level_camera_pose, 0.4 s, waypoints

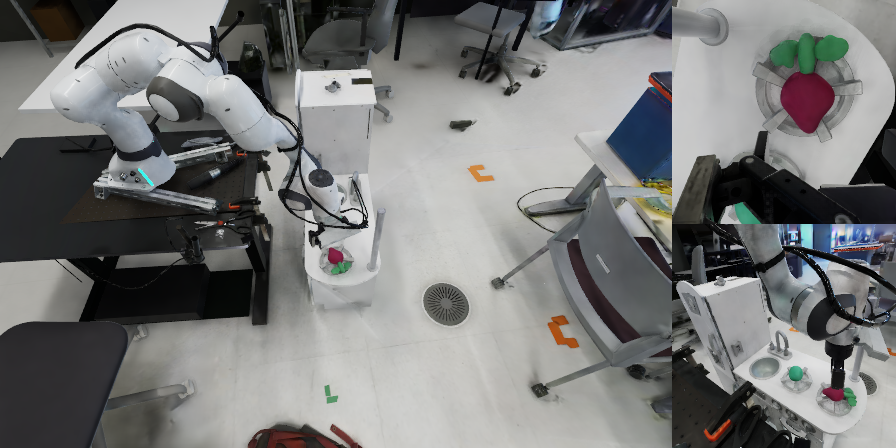R -25 1001 661, 7 100 2, -90 7 -42, 88. Camera 1137, -1 80 60, 100 1 0
R494750415507600502410507458088

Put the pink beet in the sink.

R495753413510599503412510455088
